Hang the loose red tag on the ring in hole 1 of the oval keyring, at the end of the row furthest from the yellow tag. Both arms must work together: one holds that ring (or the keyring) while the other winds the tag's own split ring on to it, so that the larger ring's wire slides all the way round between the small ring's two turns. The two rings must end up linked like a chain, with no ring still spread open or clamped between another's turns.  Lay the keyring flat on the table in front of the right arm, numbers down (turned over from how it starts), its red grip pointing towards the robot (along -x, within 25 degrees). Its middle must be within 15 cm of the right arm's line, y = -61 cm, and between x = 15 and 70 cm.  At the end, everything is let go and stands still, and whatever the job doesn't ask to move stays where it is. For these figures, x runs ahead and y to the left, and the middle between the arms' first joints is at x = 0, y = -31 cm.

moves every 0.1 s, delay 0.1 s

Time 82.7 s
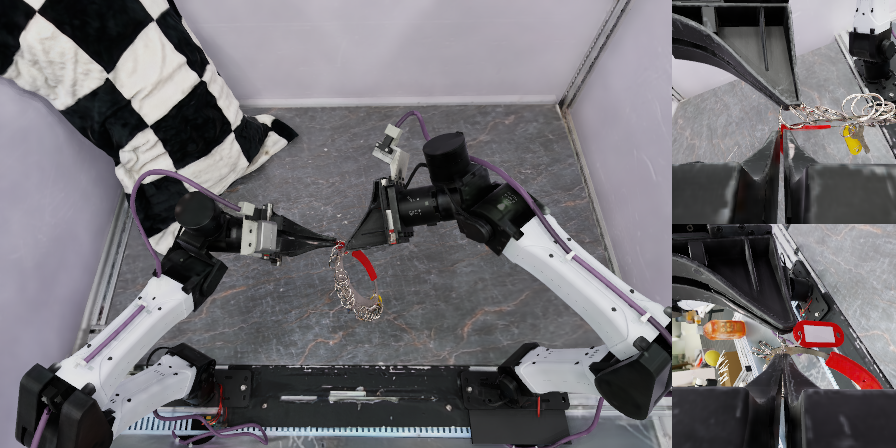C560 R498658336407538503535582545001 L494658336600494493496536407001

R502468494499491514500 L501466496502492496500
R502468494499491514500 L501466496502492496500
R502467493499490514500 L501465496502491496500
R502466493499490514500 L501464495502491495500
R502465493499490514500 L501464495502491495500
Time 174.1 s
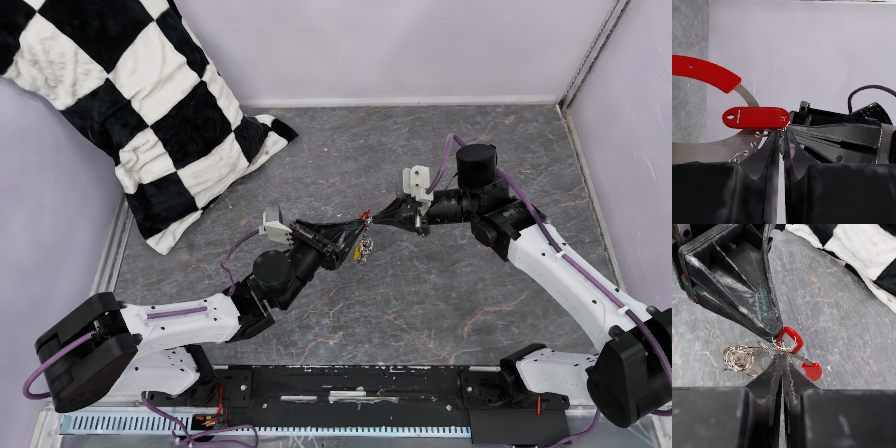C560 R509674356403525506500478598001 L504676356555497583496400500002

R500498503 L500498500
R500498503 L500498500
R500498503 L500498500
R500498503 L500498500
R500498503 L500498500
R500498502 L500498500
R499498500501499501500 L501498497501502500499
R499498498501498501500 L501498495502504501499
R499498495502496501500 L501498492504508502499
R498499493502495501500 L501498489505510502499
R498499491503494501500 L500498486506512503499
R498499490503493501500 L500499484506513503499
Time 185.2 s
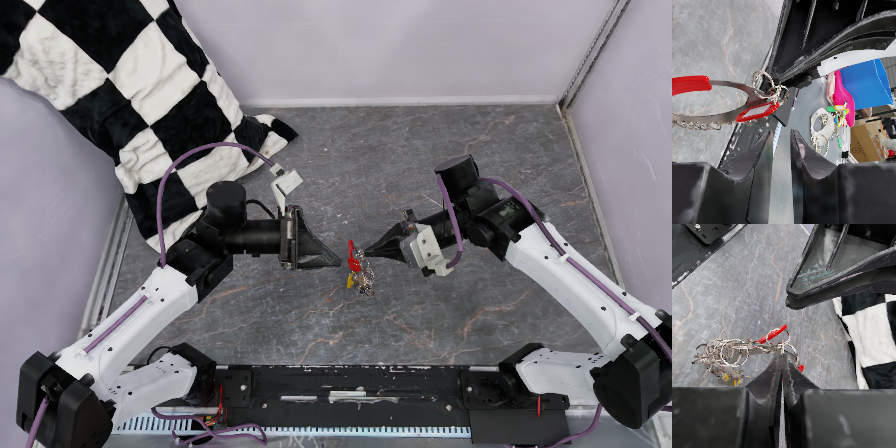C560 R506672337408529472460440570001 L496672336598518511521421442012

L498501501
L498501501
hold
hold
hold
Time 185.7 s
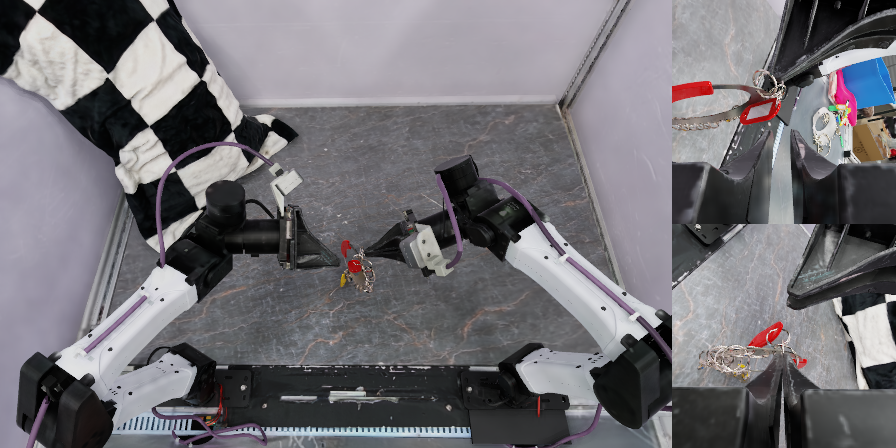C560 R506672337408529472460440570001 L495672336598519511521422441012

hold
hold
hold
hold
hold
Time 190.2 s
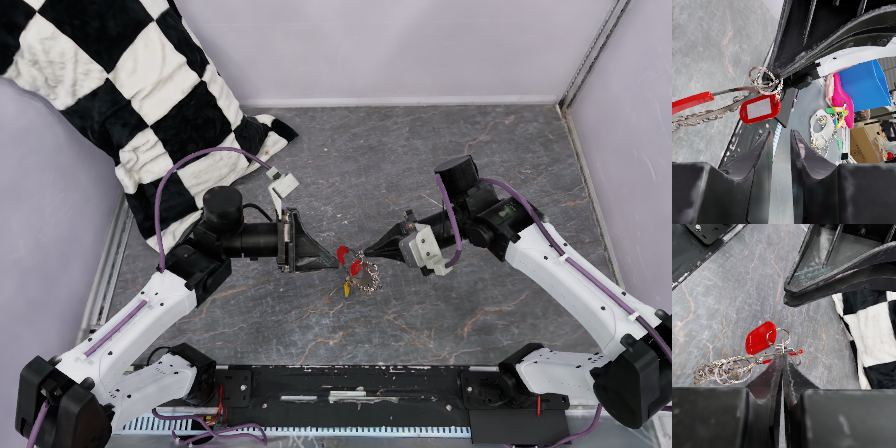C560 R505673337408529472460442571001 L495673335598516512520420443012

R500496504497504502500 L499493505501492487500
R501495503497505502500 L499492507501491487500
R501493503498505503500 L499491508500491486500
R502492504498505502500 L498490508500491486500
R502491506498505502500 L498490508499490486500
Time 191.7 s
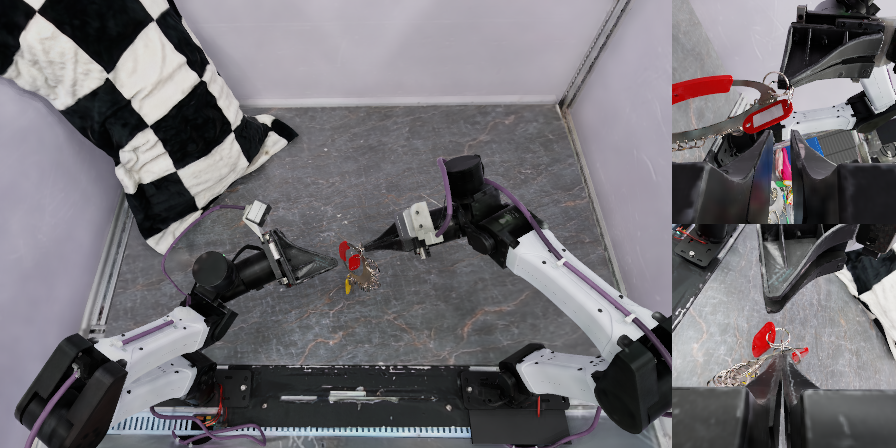C560 R506673341405523481473463589001 L493678339590484541499406465012

R505499521489512499500 L498489516488484482500
R505500522489512499500 L498491517487483483500
R505501523491512499500 L498493517488483485500
R505500523493512499500 L498493516489483487500
R505500522495511499500 L498493516490482489500
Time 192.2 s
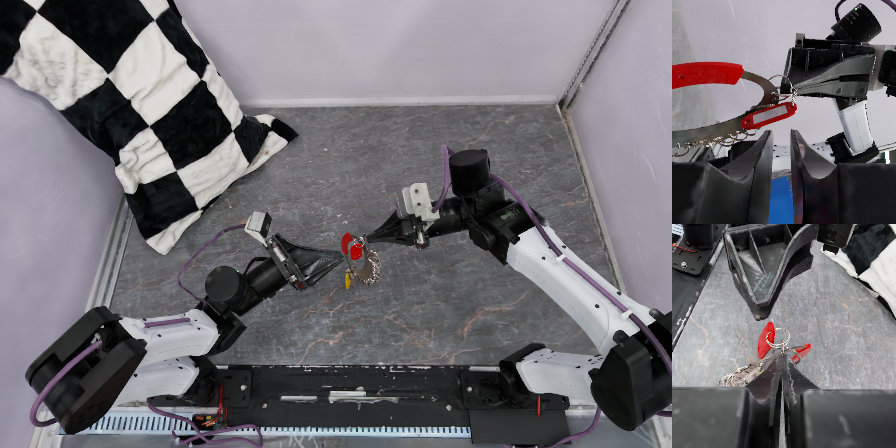C560 R507673346403522488483476596001 L495679342580480557490403480012

R506500522495511499500 L498495517489482490500
R506500523495511499500 L498495517489482491500
R506499524496512499500 L499496518488482492500
R505498524497512499500 L500495519489482493500
R505496524499512499500 L502493519490481494500
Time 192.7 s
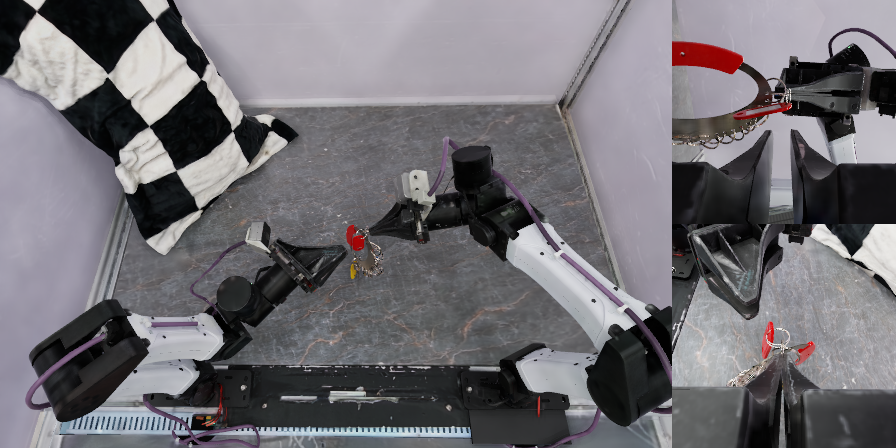C560 R508675351403523496492485599001 L496680345568483571485402490012

R505495524500512500500 L503492519491481494500
R506494525500512500500 L503494519490481495500
R506493527501513500500 L503496520490480496500
R506493528502514500500 L503495520490479496500
R505492530505516501500 L504495520491478497500
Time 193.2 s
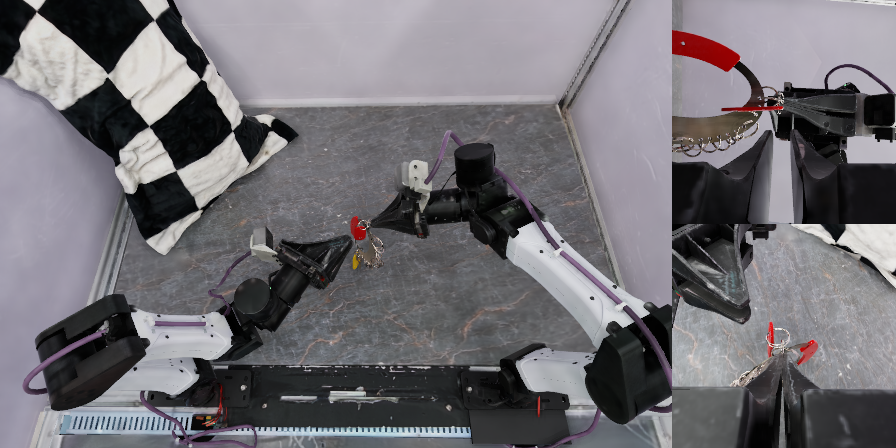C560 R509675355403525505502490599001 L498678349554487584481402497012

R505491531507518501500 L503497521492478498500
R505492531508520502500 L503499522492478500500
R505493530509522502500 L503500522492479501500
R504490527509524502500 L503500519492482501500
R501485523509524503500 L501501517492486502500
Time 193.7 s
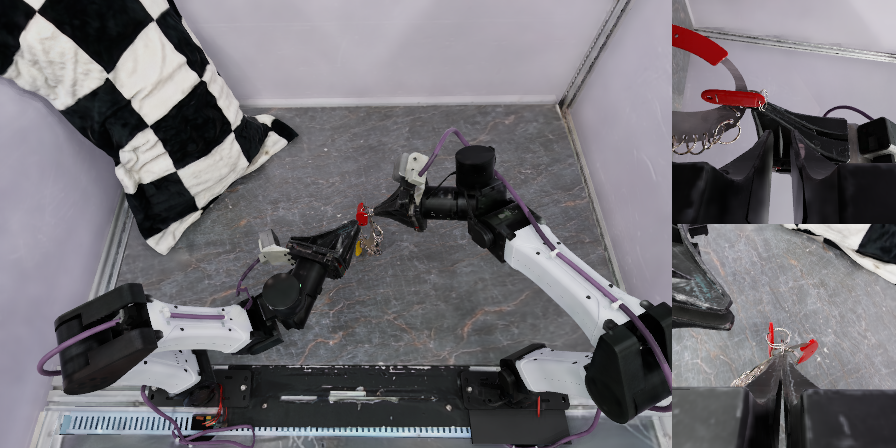C560 R510678363406527523520489597001 L501676356534494594480402501012

R500480521510523503500 L500502515493489502500
R502479520510521504500 L500503513493491503500
R504480519509519503500 L500502511494492502500
R504482517508518503500 L500500511495493502500
R502481515508518503500 L498499511496494502500
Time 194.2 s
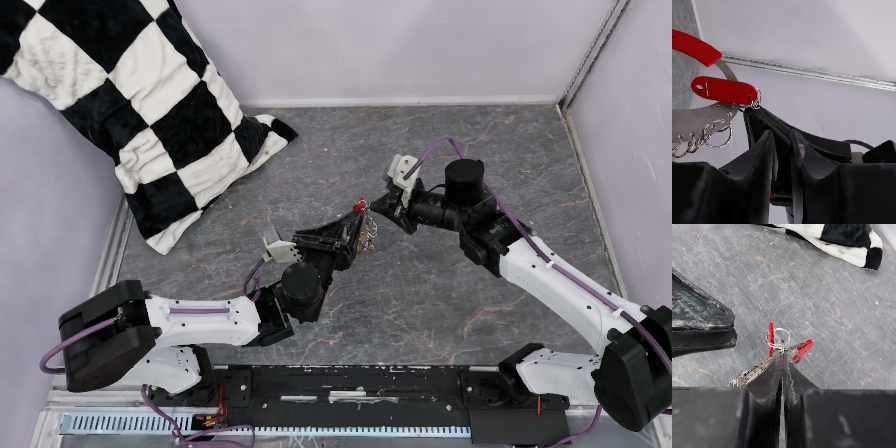C560 R508679366412527540537485592001 L502676360525500597481402506012

R501481511508515504500 L497498510497495501500
R501481509508512504500 L497496509498495500500
R503480510508509504500 L498495506498496500500
R504478510508507504500 L499493505499497499500
R504478509508506505500 L498494504500497499500
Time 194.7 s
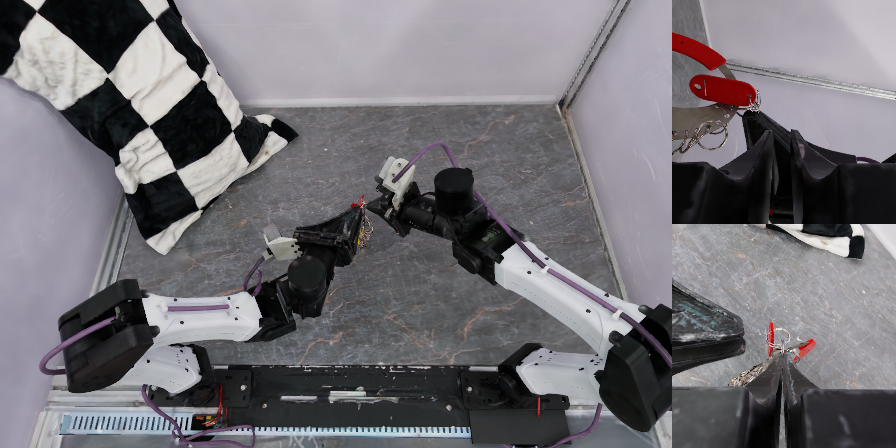C560 R507680367418529550547483587001 L502677362522505597482402509012

R503478507508505505500 L498494504500497499500
R503478507508504505500 L498493503500497499500
R502478506508503504500 L498493503500497499500
R502479505507503504500 L498493502500497499500
R501485504505502503500 L498495502
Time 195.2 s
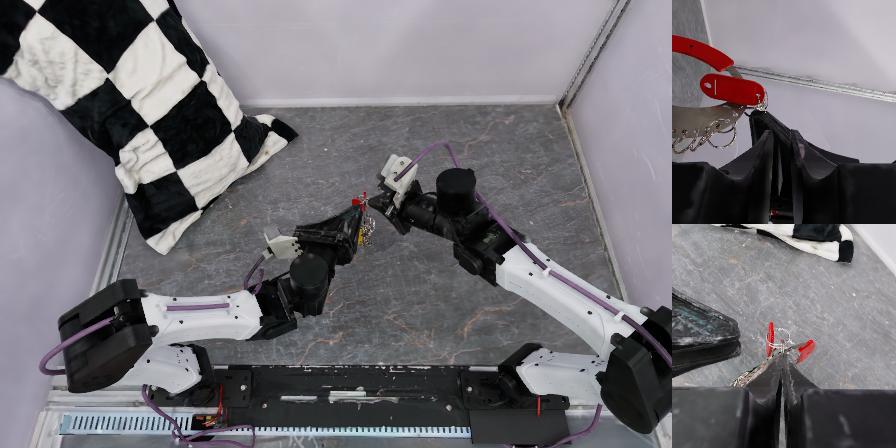C560 R508677369419525553550482584001 L501676362521505598483402509012

R500491503503501502500 L499497501
R500497502 L499498500
hold
hold
hold
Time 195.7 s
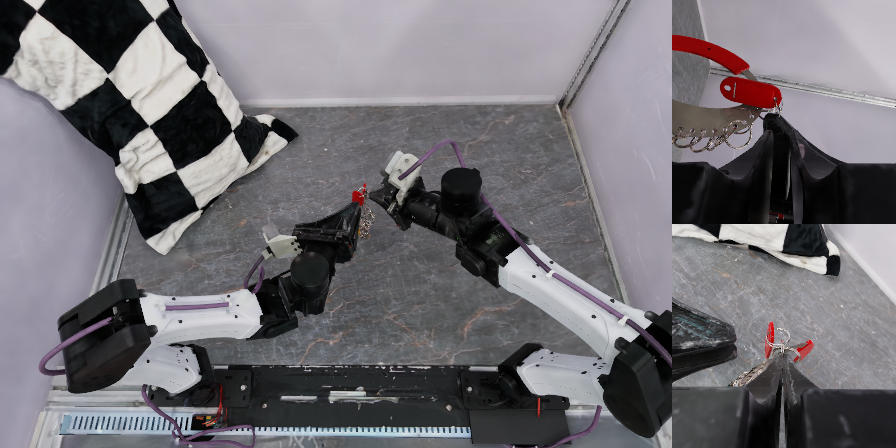C560 R508674369420521556552479583001 L501675363519505598482402509012

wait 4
R499499501500501503500 L500499501503499502500
R498497502500502507500 L499498503505498505500
R498497502500503509500 L498498504506498507500
R499500502500503510500 L498500505507497510500
R499500503500504510500 L498504506507497511500
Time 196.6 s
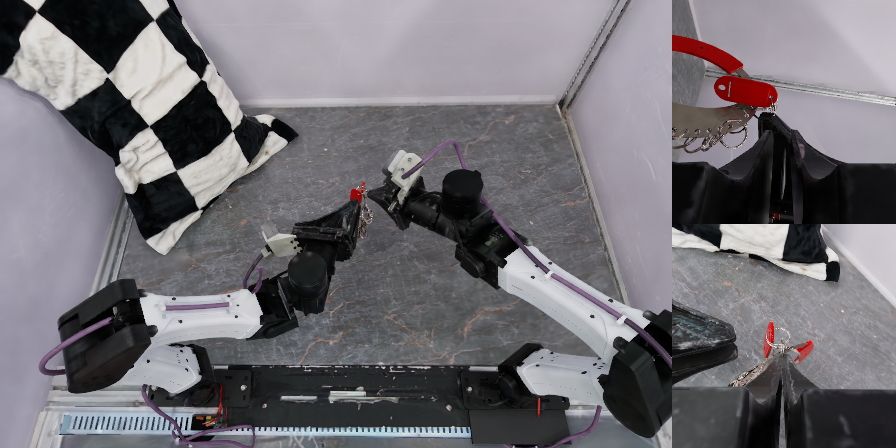C560 R508673370419517556554482582001 L501673363518502598483402505012

R499499503501504511500 L497506507506496512500
R499497503501505511500 L497508509505497510500
R499497503501505511500 L497509510504498508500
R499498503501504511500 L498509511502498506500
R498498502501504510500 L500509510501499505500
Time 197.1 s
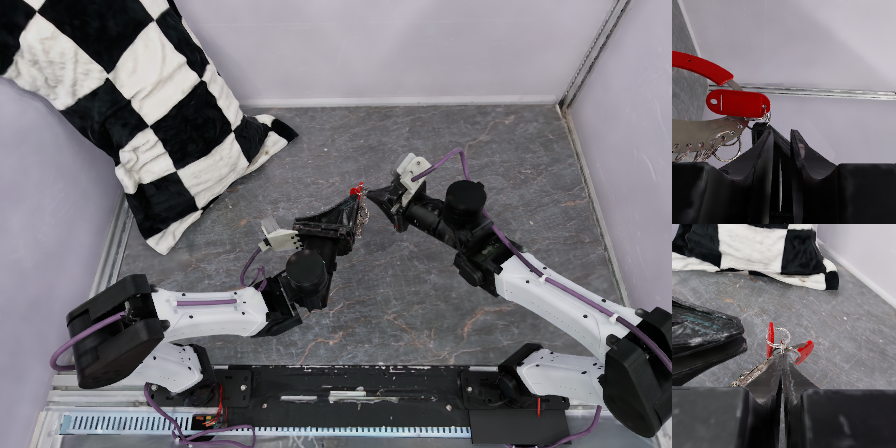C560 R508673370420508559559489580001 L500673366514498599491400499012

R498500502501503508500 L501508509500500504500
R498501503500503508500 L502506506501501504500
R498503503500503509500 L504505504501501503500
R498505503499504510500 L505505502501502503500
R498504502499504510500 L505505501501502503500
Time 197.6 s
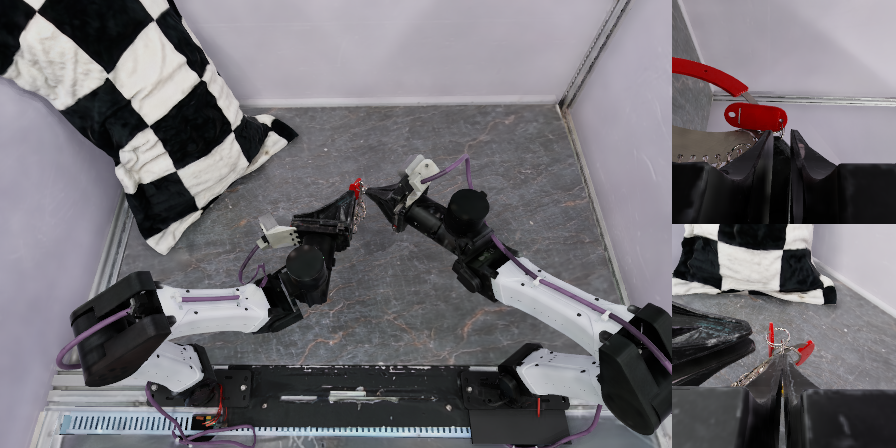C560 R507672371421499561561493579001 L498674368512498599493400499012

R498505502499504509500 L505503501501502502500
R498506501499504509500 L505503501501502502500
R498506501499503506500 L504503501
R499505501499502504500 L502502501
R499503501
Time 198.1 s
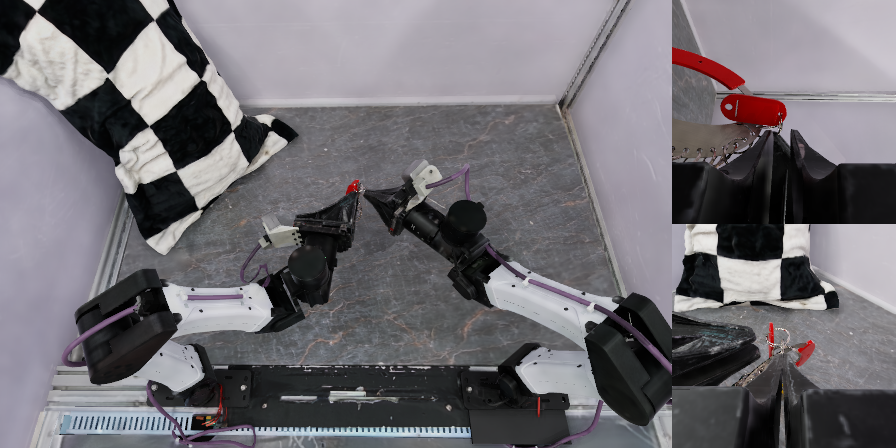C560 R507674371424493564564501577001 L500675369513498599495400498012

R500503501
R500505501
R500507501
R500507501
R500506500
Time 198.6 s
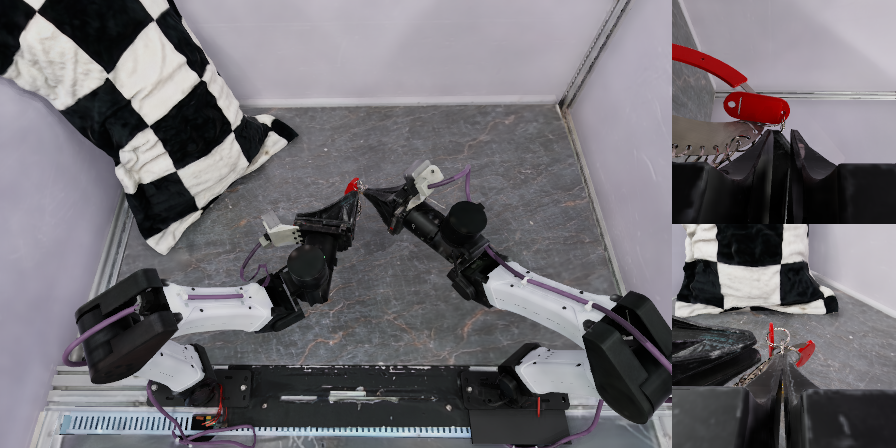C560 R507674371424491565565501576001 L500675369514497599495400498012

R499503499
R499500499
hold
hold
hold
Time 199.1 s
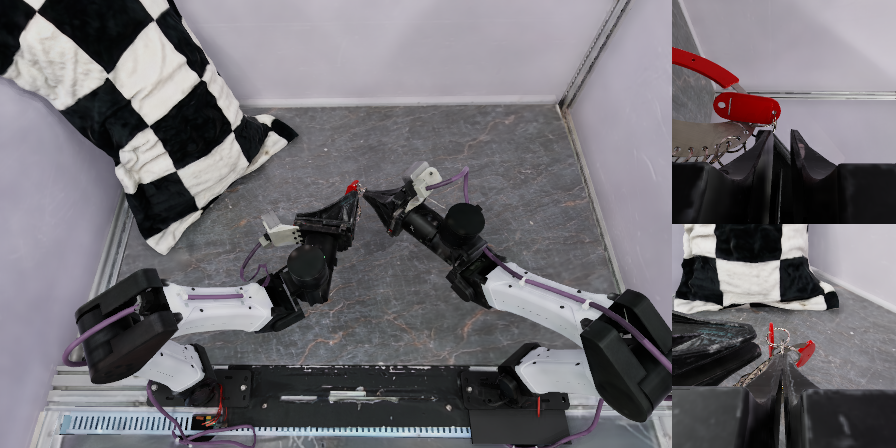C560 R507675371425492565565502576001 L500675369514497599495400498012

L500503500
L501505501
L502505502
L502505503
L501502503
L501500504
L502498505
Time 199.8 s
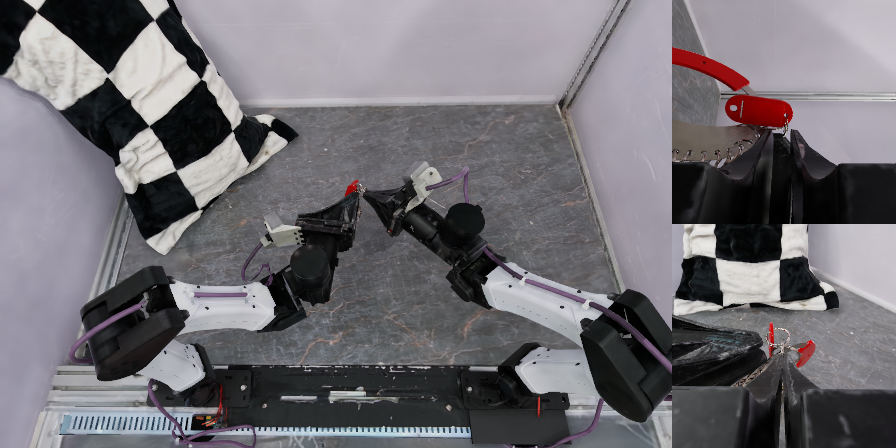C560 R507675371425492565565502576001 L500677370513498599497400499012

L503498505
L503496503
L503495502
L502495501
L502495501
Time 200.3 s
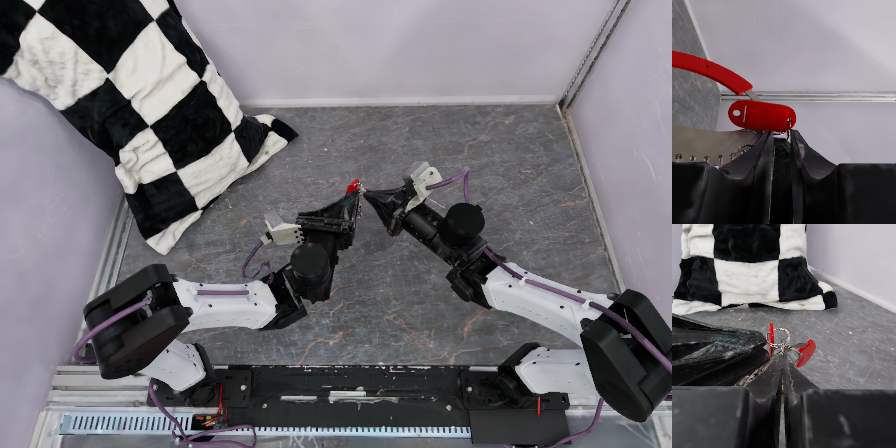C560 R507675371425492566566502575001 L500677371513498599497400499011

L502495501
L502496501
L501497501
hold
hold
hold
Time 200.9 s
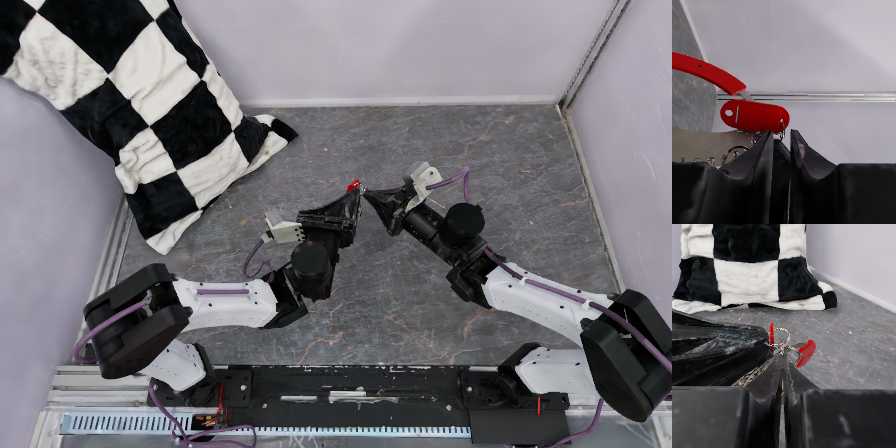C560 R507675371425492566566502575001 L501676371514498599496400498011

L501500501
hold
L501500502
L501499503
L501499503
L501499503
L500499502
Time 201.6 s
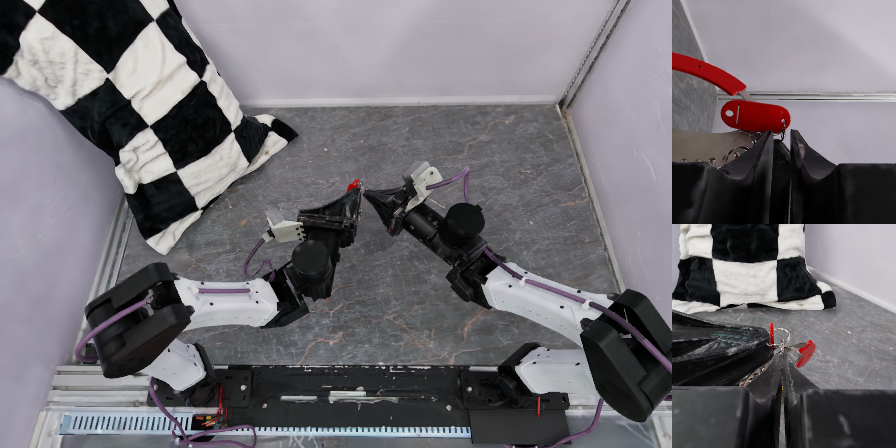C560 R507675372426492566566502575001 L501676372514498599496400498011

hold
hold
hold
hold
hold
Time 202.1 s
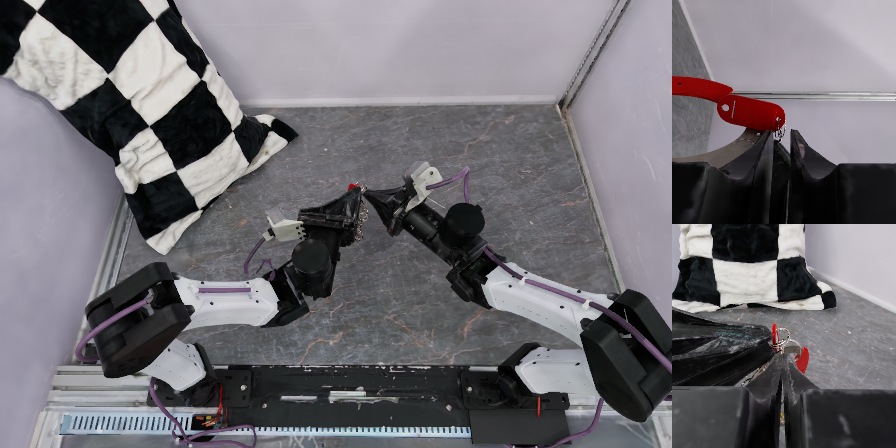C560 R507675371425492566566502575001 L501676372514497599495400498011

hold
hold
hold
hold
hold
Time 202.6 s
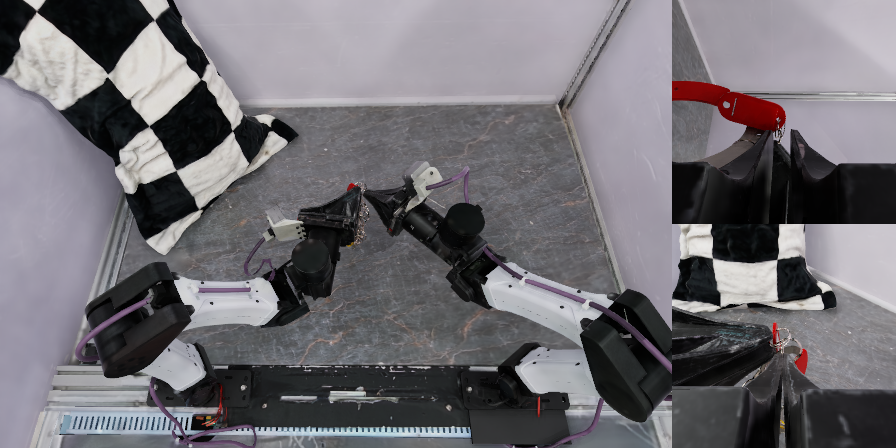C560 R507675371425492566566502575001 L501676372514497599495400498011

hold
hold
hold
hold
hold
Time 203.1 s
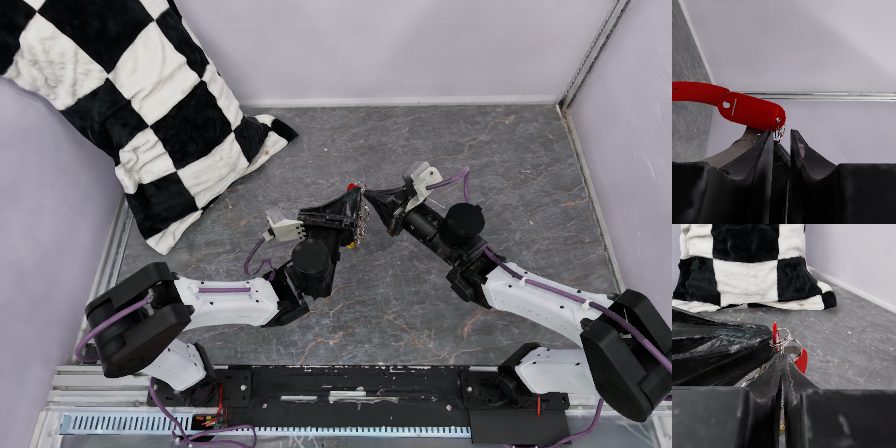C560 R507675371425492566566502575001 L501676372514497599495400498011

hold
hold
hold
hold
hold
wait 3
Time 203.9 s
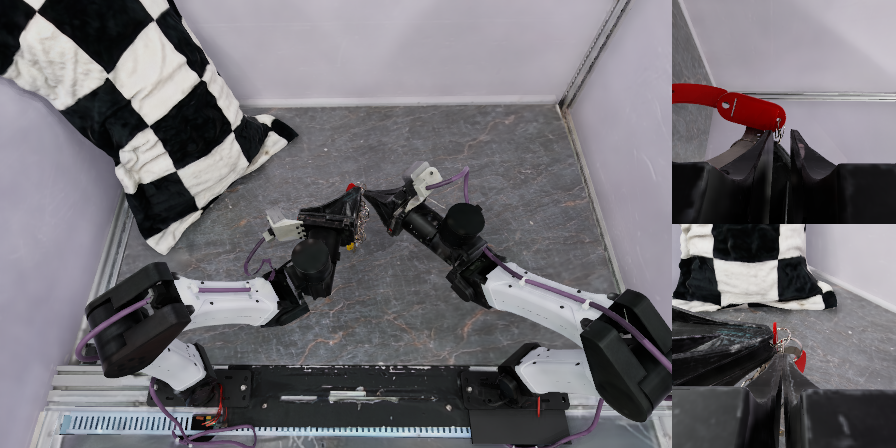C560 R507675371425492566566502575001 L501676372514497599495400498011

hold
hold
hold
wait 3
L500501501
L500501502
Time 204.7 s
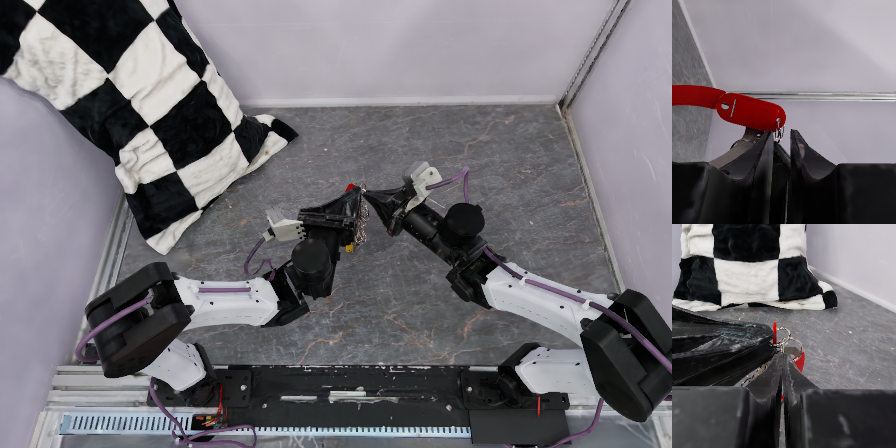C560 R507675371425492566566502575001 L501676372514497599495400498011

L500501502
hold
L500501500500500500489
L500501500500500501489
L500500500500500500495
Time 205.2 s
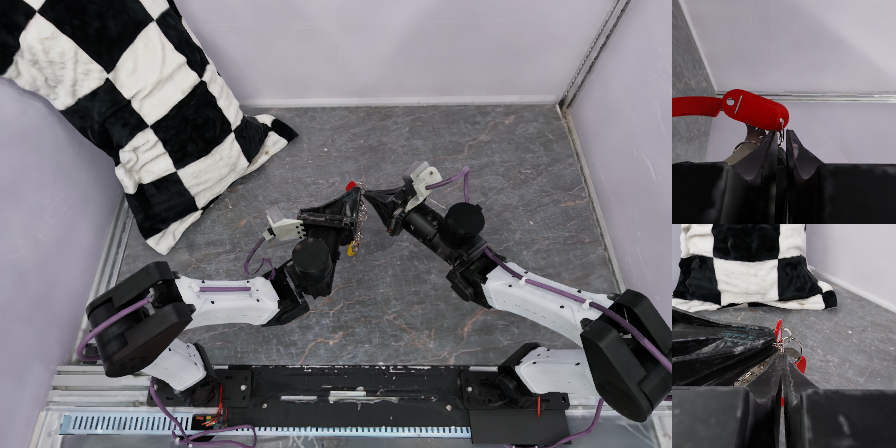C560 R507675371425492566566502575001 L501676372514498599495400498004

hold
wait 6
R500500498500498500500 L500500499
R500501497500496499500 L501500498500501500498
R500501495500493498500 L501499496
R500501494500491497500 L501500495500503500498
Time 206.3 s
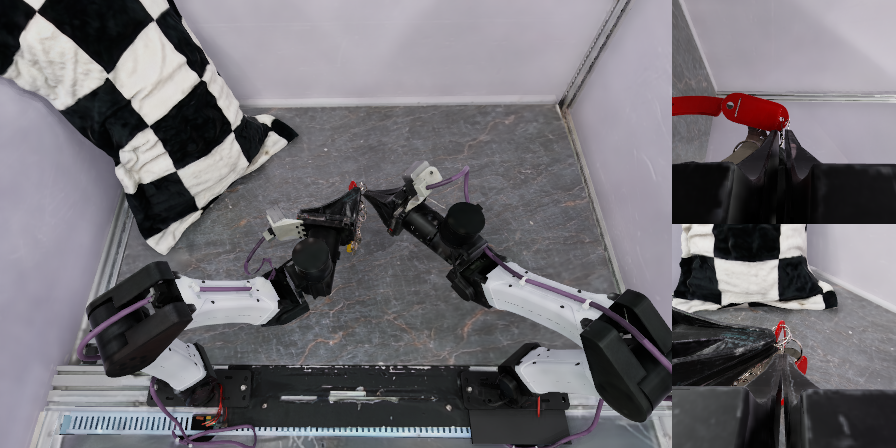C560 R507675371424492565565502576001 L501676372514498599495400498003

R501501493499490497500 L501499493500503500498
R501501492499489496500 L502499492500504500498
R501501491499489496500 L501500491500503500498
R501501490499488496500 L501500489501504500498
R502502489499488496500 L501500488501504499498
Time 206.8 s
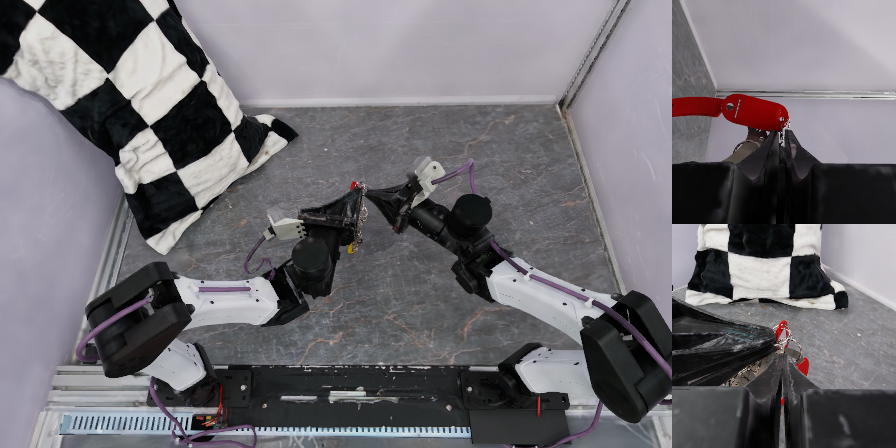C560 R508675371419494558558501581001 L502676372516498599495400498003

R502502488499488496500 L501501487501504499498
R502502488500488495500 L501500487501505499498
R502501488500488495500 L501499487501505499498
R502501488500488495500 L502498486501506499498
R502502487499487495500 L502499485501506498498
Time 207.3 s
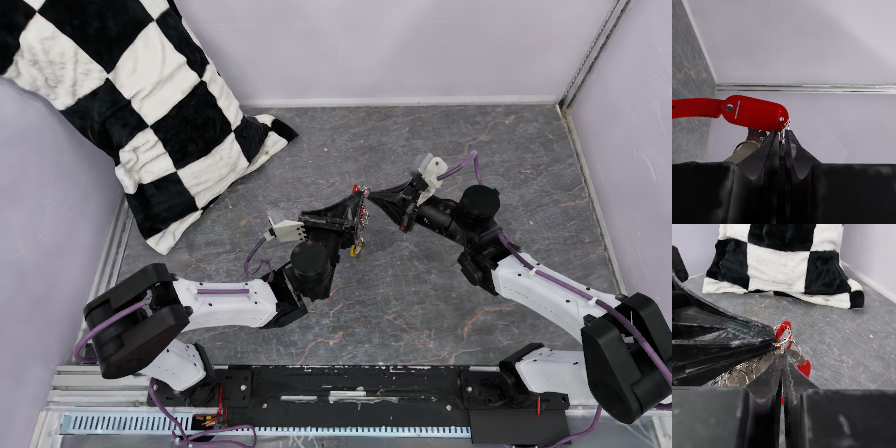C560 R508675370412496548548499588001 L502676370518497598495400498003

R502503487499487495500 L502500485501507498498
R502504486498487494500 L501501485501507498498
R502504486498487494500 L501501484501507498498
R502504487498487494500 L502501484501507498498
R503505487499487494500 L503501484501508498498
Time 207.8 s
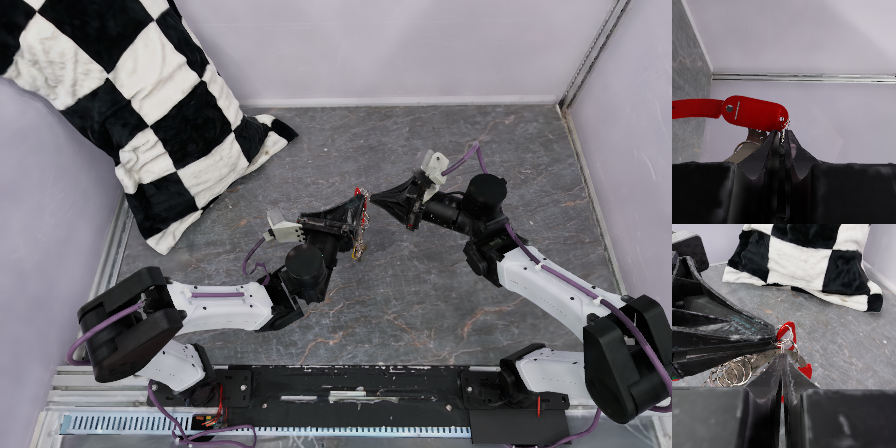C560 R509674368407500537537497593001 L503675368523496597494400498003

R504506487498487494500 L503502483501508498498
R503506488499488494500 L502503483502509498498
R502507488498490494500 L501504483502510499498
R501506491499492494500 L500505485501509499498
R501505493498495495500 L501505486501508500498
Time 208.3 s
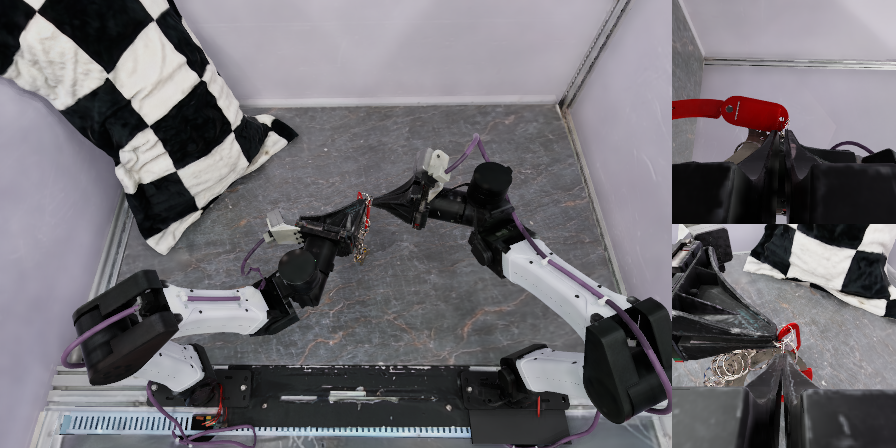C560 R510673365403503525525494597001 L503675365530494595491400496003

R502505496498497496500 L501504489501506500498
R503506497498499497500 L502505490500506501498
R503506498498499498500 L502505491500505501498
R503506498498499498500 L502505491500505501498
R503506498497500498500 L502505491500505501498
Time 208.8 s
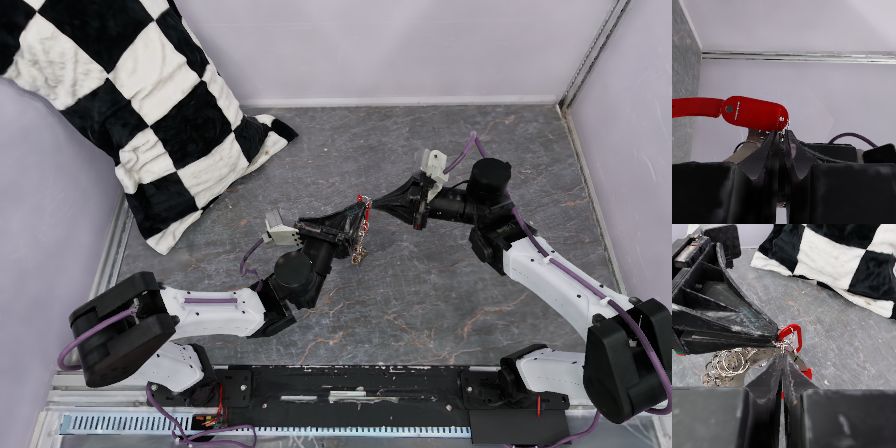C560 R509673364402505521521493598001 L503675364532493594490401496003

R503505499 L501504492500504501498
R502503501 L501502495
R502501503 L501500497
R502499504 L500499499
R502499504 L500498499
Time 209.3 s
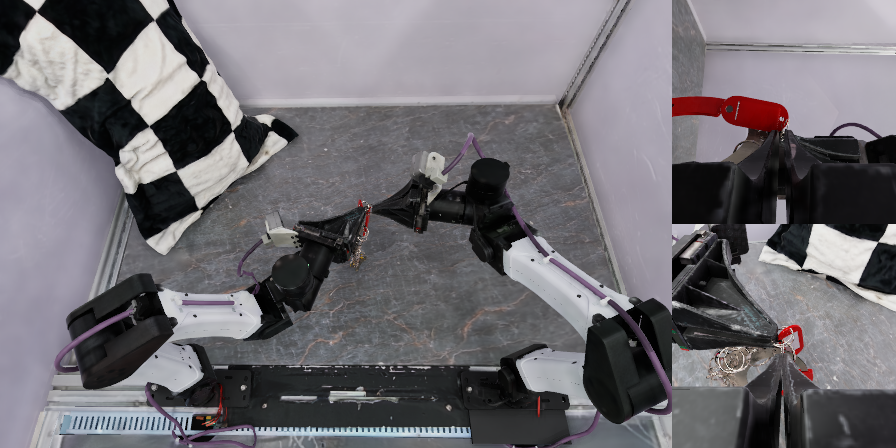C560 R509675362402507519518496598001 L503676362535494593492400497003

R502499503 L500498500
R501499503
R501499503
R501499503
R501499503
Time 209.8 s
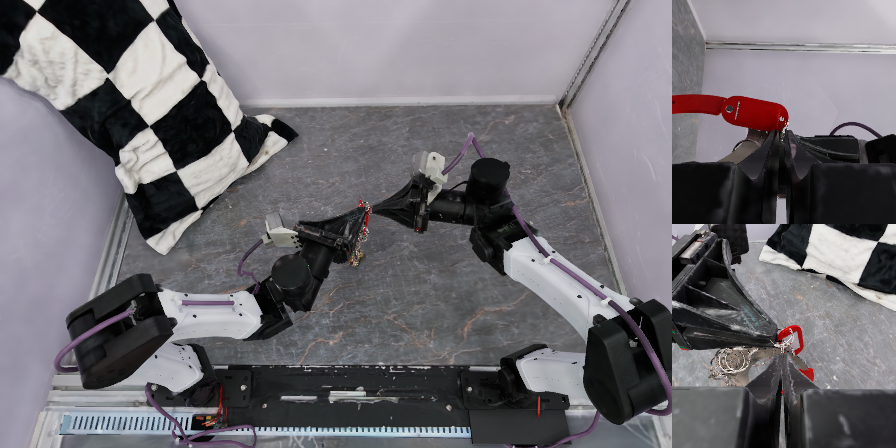C560 R510674362402507519519495598001 L504676362536494593491400497003

R501499503
R500499502
hold
hold
hold
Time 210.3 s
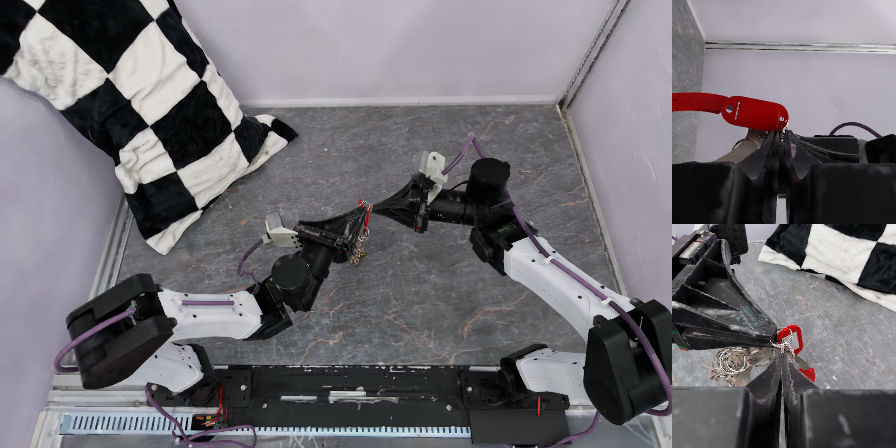C560 R510674362402507519519495598001 L504676362536494593491400497003

hold
hold
hold
hold
hold
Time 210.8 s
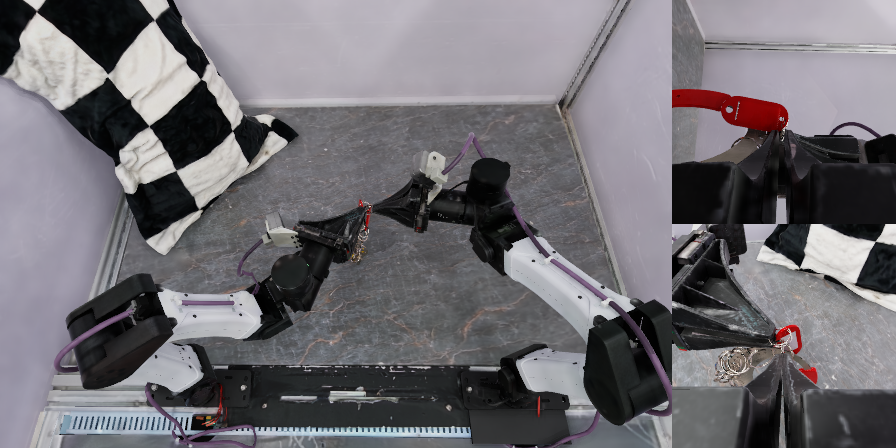C560 R510674362402507520519495598001 L504676362536494593491400496003

hold
hold
hold
hold
hold
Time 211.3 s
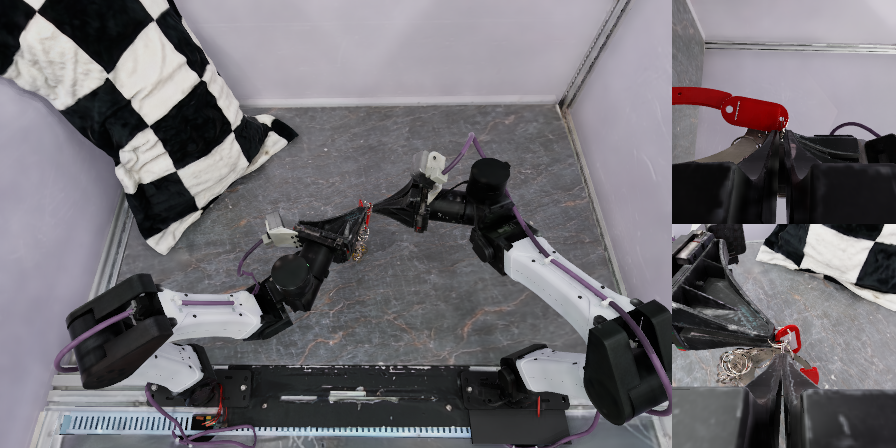C560 R510674363402507520520495598001 L504676362536494593491400496003

hold
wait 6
R500501497500497499500 L501498496501503499498
R500503493500494498500 L503497493502507498498
R500503489501491497500 L503497489503511498498
R500505486501488495500 L502499485504515498498
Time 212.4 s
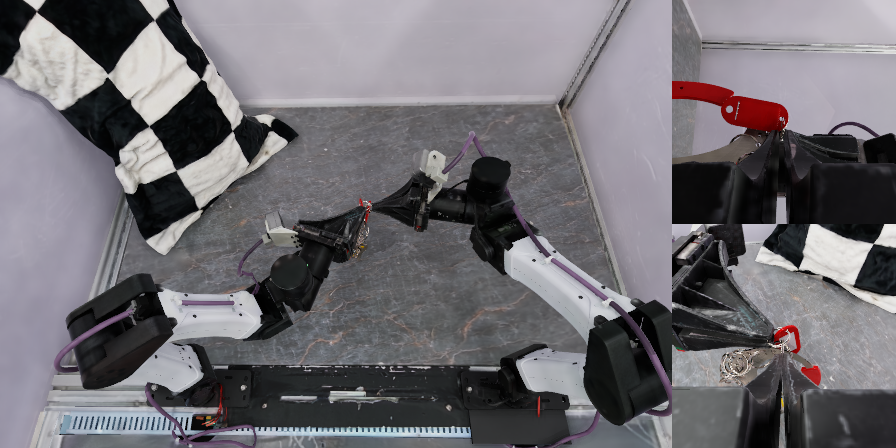C560 R510673363402507519519494598001 L504675362536492593490401496003

R500506484501488495500 L502500483506518499498
R500506484502488495500 L502499482507519500498
R500508484502489496500 L502501482508518501498
R499507483503489496500 L502501480508518502498
R499506482503489496500 L501500480509518502498
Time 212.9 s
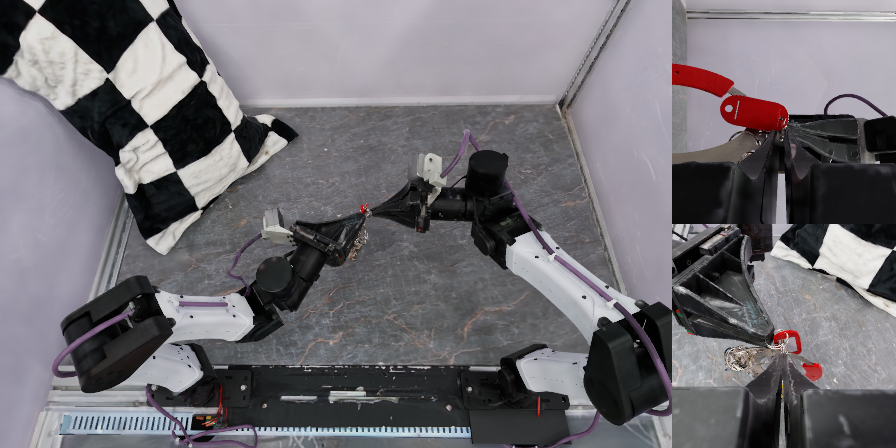C560 R509673359401511510509489599001 L503675359549487586488401492003

R498504482504489496500 L501499480509518502498
R498503482505489497500 L501498479510518502498
R498503482506489498500 L501499478510518503498
R498503481506489499500 L501499476511518504498
R498503480506488499500 L501500476512518505498
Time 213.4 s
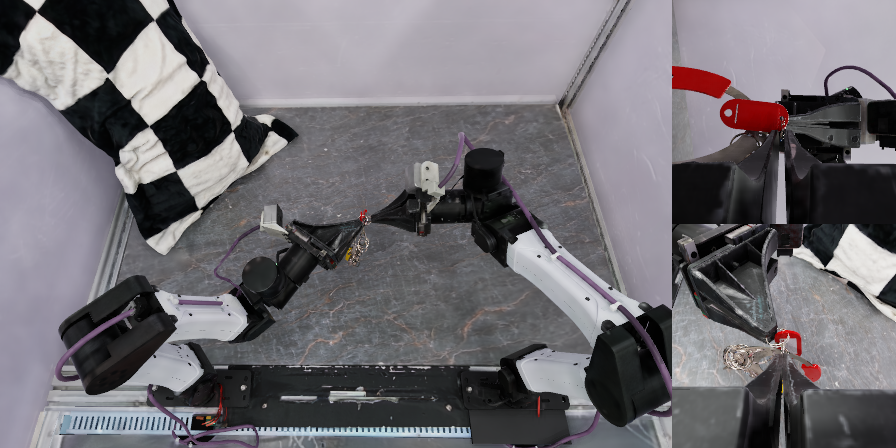C560 R509673356401514503500483598001 L503676355561481577488402486003

R497502480507488499500 L501499475512518506498
R497501480507488500500 L501500475512519506498
R497501479507488500500 L501500474512519507498
R497502478506488500500 L501501473512519508498
R497503478506488500500 L501502472512519508498
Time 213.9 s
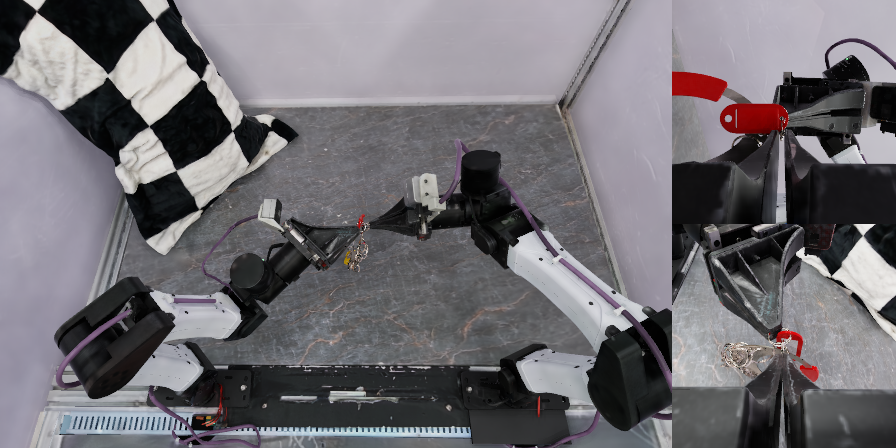C560 R508673352401515496492473596001 L502675352572477566491403476003

R497503479506488500500 L501503473512519508498
R498504479506488499500 L502505473511519509498
R498505479506488499500 L502507473510519510498
R498504478506488500500 L501506472510519511498
R498504478506488500500 L501506473510520512498
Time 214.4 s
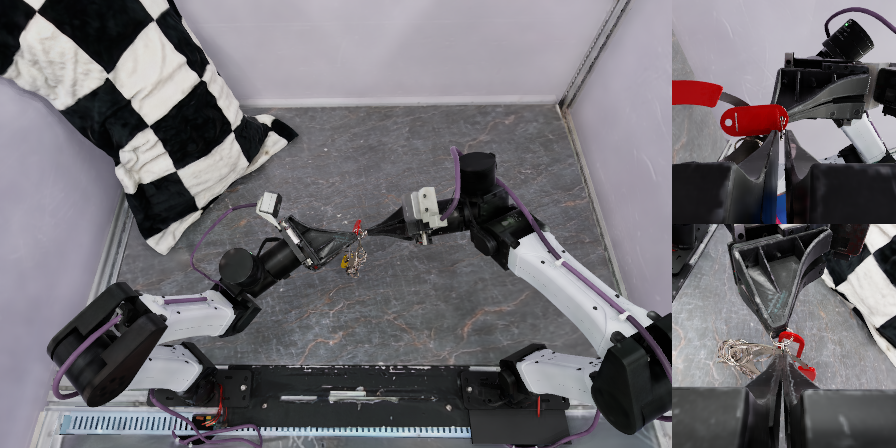C560 R507672348402516489484463591001 L501674348581476553495406465003

R498504480506488500500 L502507474510520513498
R499504482507489500500 L503506475510520513498
R499503483507490500500 L504506477509520513498
R500503484507490500500 L503506478509520513498
R500502484507490499500 L503506479508520513498
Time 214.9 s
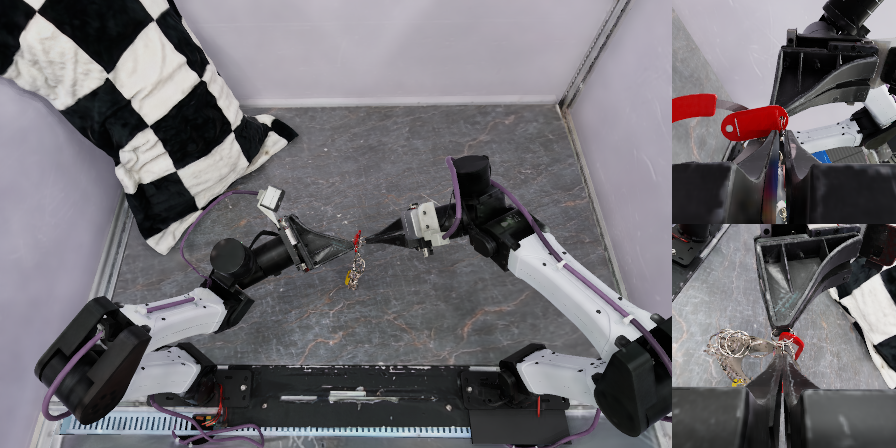C560 R506673343403519482476454585001 L500674344590480539500411455003

R499502484507490499500 L502504480508519513498
R499502484505490500500 L501503482507517512498
R499505485503491500500 L499504483506515511498
R500506487501493500500 L499504486504513508498
R500505488499494500500 L499502488503511506498
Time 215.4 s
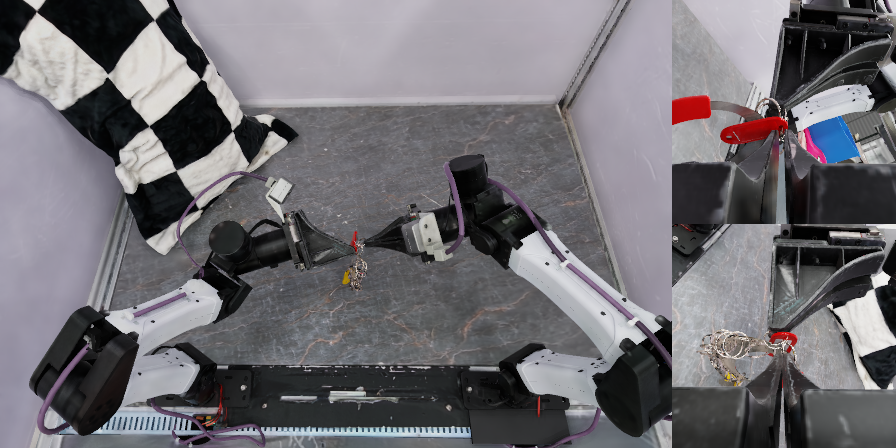C560 R506671341405521479470445578001 L501673342596487526503416447003

R500504489498494500500 L499501489501509505498
R500504490497495500500 L500501489500508503498
R500504491496495500500 L499501490500507503498
R500504491496496500500 L499501491500506502498
R500504492496496500500 L498501492500506502498
